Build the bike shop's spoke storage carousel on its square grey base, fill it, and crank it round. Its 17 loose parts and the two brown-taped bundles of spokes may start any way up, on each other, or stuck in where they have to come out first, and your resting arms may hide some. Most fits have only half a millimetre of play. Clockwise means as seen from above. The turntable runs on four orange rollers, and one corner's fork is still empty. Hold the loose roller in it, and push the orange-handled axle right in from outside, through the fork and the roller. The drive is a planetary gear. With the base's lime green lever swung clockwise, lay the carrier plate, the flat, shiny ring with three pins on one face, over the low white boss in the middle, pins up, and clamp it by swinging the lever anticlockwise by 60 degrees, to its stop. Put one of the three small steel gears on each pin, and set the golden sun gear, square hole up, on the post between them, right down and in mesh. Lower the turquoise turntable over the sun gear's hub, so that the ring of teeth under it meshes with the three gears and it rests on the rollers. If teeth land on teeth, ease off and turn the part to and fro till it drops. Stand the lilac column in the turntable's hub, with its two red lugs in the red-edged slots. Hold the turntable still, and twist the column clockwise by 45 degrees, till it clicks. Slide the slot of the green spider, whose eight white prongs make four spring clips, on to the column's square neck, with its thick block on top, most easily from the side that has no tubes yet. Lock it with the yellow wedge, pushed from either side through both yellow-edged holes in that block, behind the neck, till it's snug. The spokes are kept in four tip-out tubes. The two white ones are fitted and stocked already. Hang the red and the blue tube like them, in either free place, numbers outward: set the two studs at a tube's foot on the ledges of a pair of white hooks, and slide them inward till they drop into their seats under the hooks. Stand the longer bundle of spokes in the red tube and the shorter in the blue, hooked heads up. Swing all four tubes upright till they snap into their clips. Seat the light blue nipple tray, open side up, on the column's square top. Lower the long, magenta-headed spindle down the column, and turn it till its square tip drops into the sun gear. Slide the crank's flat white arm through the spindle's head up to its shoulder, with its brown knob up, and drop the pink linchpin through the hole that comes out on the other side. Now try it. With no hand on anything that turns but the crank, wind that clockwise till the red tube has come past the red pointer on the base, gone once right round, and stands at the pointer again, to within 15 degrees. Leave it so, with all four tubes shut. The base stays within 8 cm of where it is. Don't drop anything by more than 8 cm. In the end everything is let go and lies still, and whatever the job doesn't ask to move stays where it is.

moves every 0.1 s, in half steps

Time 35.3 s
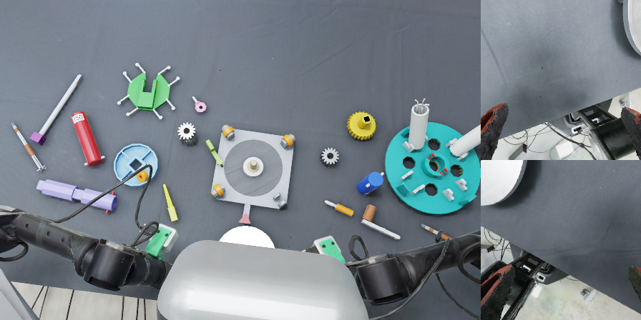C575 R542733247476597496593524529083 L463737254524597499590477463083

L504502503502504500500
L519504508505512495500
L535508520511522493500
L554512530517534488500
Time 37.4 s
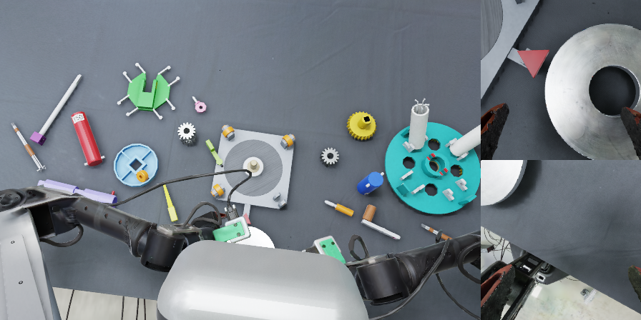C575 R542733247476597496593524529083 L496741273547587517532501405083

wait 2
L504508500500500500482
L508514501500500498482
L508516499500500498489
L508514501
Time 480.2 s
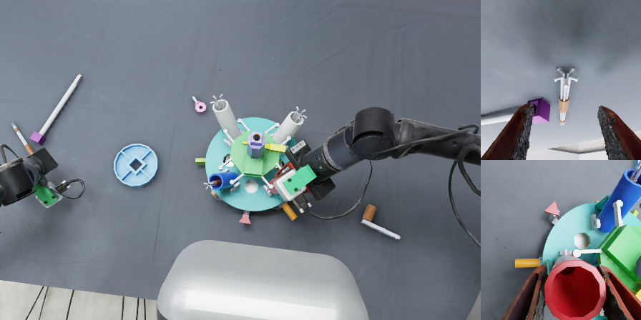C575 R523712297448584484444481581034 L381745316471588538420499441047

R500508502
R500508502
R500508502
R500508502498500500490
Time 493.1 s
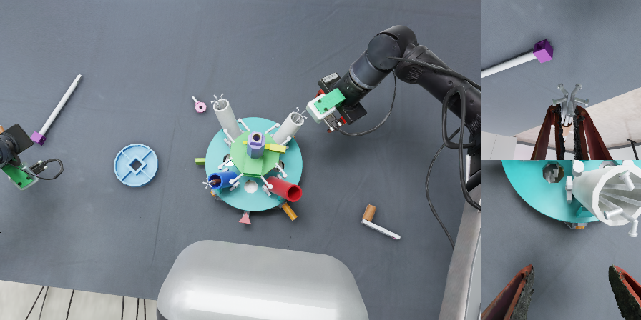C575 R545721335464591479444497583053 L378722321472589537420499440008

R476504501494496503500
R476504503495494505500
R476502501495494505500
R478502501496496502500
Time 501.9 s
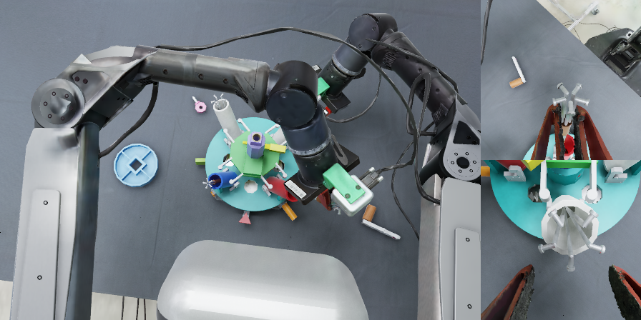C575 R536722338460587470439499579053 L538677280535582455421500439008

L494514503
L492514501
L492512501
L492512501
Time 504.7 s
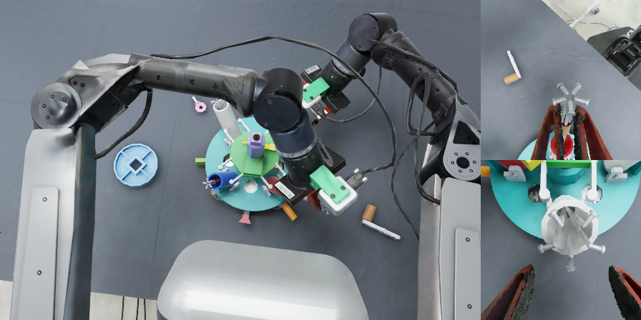C575 R536722338460587470439499579053 L535684281536582455421500439008

L497510504
L497510504
L498506502
L498504502
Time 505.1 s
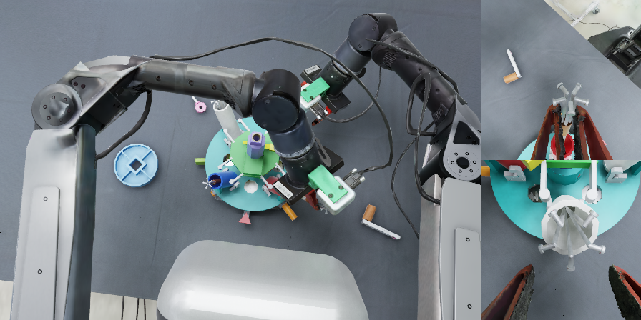C575 R536722338460587470439499579053 L535686282536581454421500439008

hold
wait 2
L495512505
L493522509
L491528511
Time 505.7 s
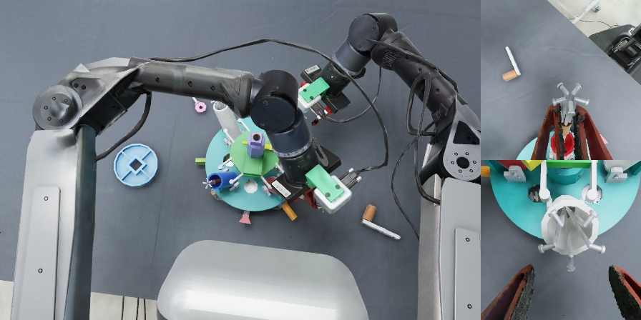C575 R536722338460587470439499579053 L534688283536582455421501439008

L491528511
L491528511
L493522511
L493524511
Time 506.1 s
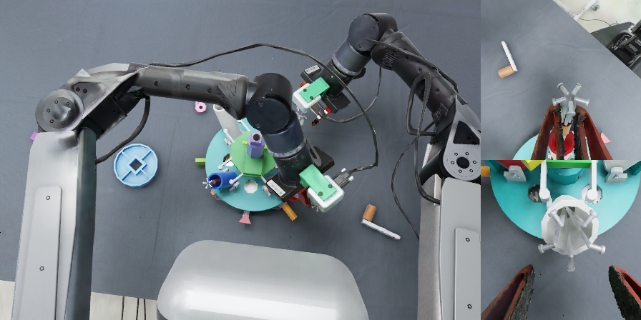C575 R536722338460587470439499579053 L533693284535582454421501439008

L494526513
L492528513
L492524513
L494522513
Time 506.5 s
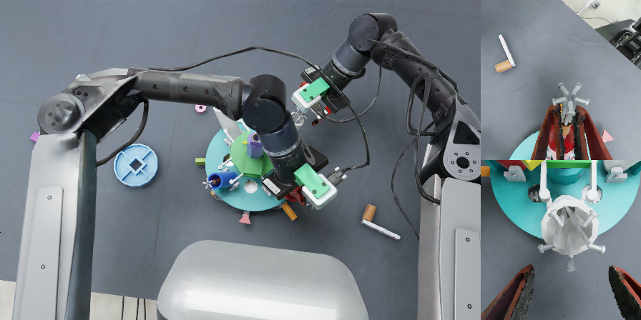C575 R536722338460587470439499579053 L531698286535582454421501439008

L495520511
L495518509
L495516509
L495514509
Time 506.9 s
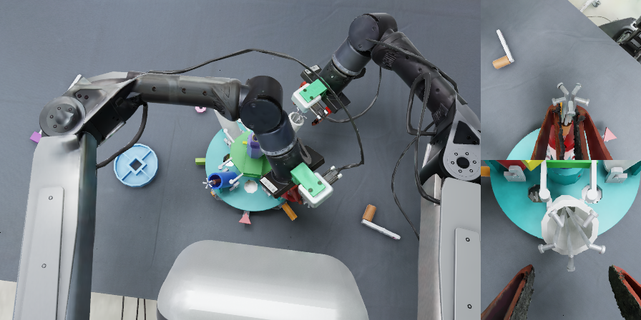C575 R536722338460587470439499579053 L530701287535582454421500439008

L497514508
L497512508
L497512508
L497510508
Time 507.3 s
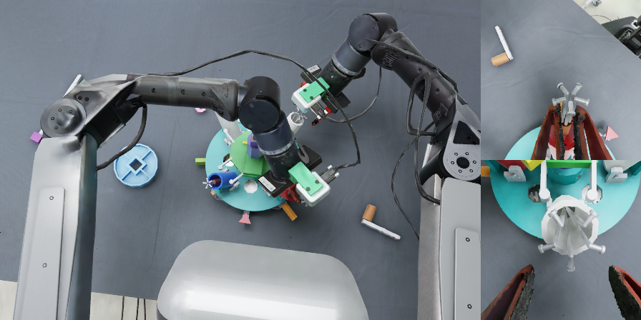C575 R536722338460587470439499579053 L530703288535582454421500439008

L497510506
L497510506
L497510506
L497510506
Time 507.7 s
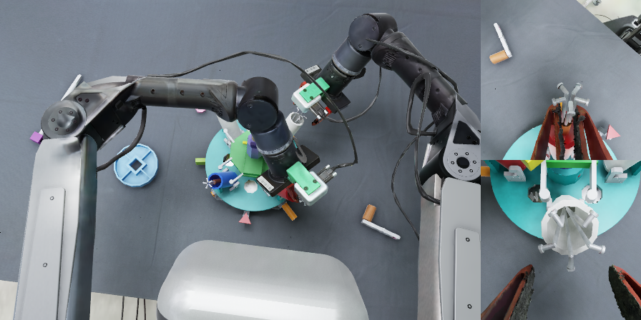C575 R536722338460587470439499579053 L529705289535582454421500439008

L497510506
L497510508
L497510508
L497510508
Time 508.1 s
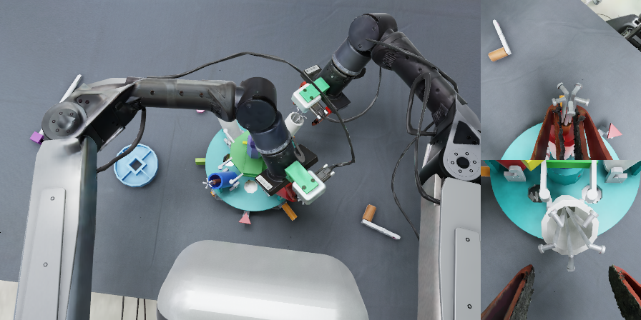C575 R536722338460587470439499579053 L529707289536582454421500439008

L497510506
L498506504
L498504504
L500502504
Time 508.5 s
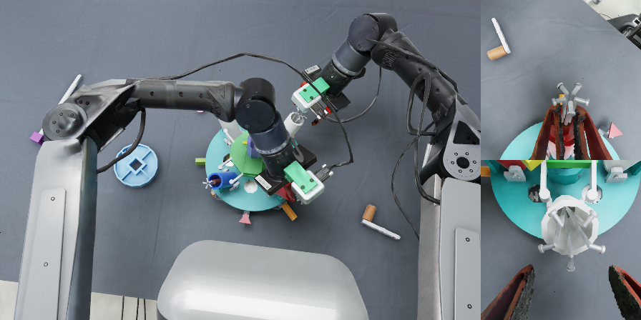C575 R536722338460587470439499579053 L528708290536582454421500439008

L500500504
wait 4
L500500500500500500528
L500500500500500500528
L500500500500500500521
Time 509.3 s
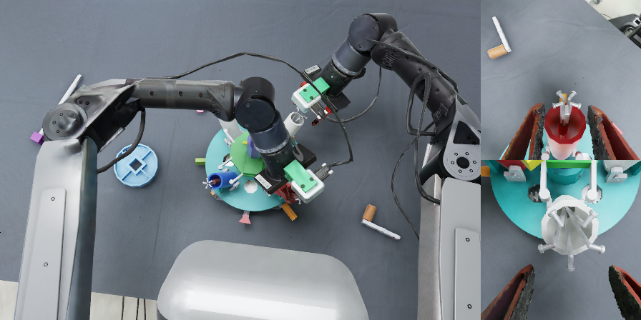C575 R536722338460587470439499579053 L528708290536582454421500439031

hold
hold
hold
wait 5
R498500498500500500462 L495490507
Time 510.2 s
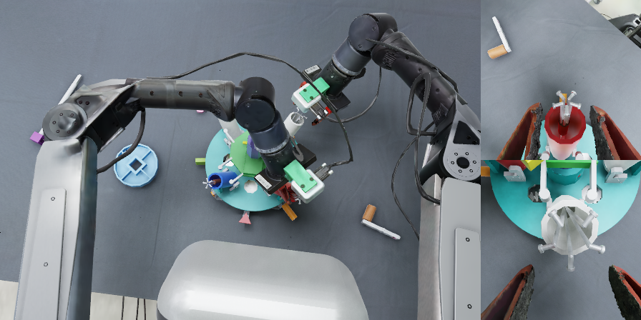C575 R536722338460587470439499579053 L528708290536582454421500439034

R498500496500500500462 L491480511
R496500497500500500476 L488474516
R498500498500500500495 L488474518
L486478520500494498500
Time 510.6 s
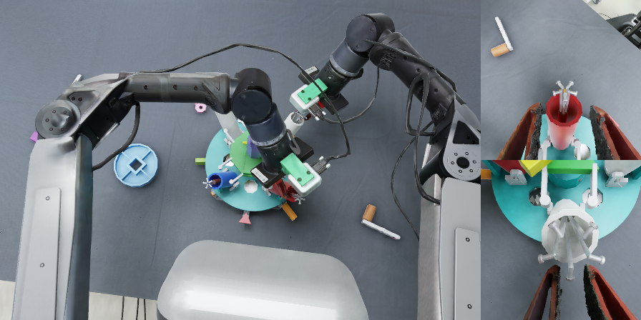C575 R535722338461587469438500578016 L527705292535582454421500439034

L485482522500492496500
L483482524500490496500
L485480522500490496500
L485480522499490494500
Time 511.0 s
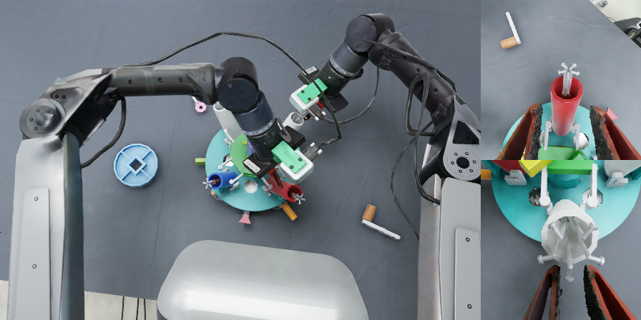C575 R535722338461587469438499578016 L523701297540581456425502434034

L484480520499492494500
L482482518500492496500
L488484514500494496500
L488484514500492496500
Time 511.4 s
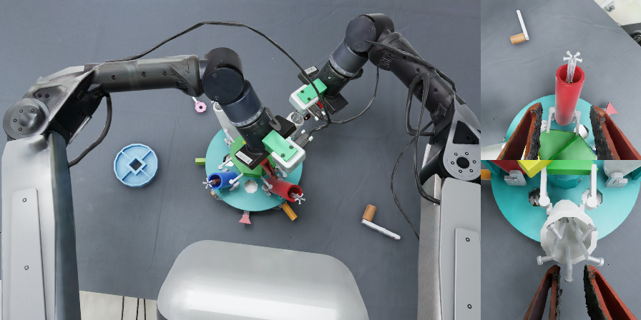C575 R535722338460587469438499578016 L521698301544579458428503430034

L486484516499492494500
L482482518501490494500
L482482518501490494500
L482482518501490494500
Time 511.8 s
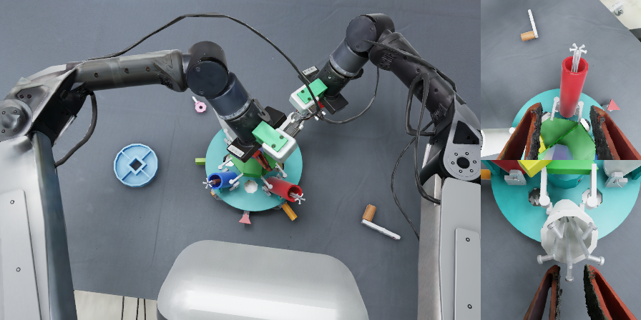C575 R535722338460587469438499578016 L518696305550578462433507426034

L482482518499490494500
L482480518499490492500
L488486514499492494500
L485488512500492496500
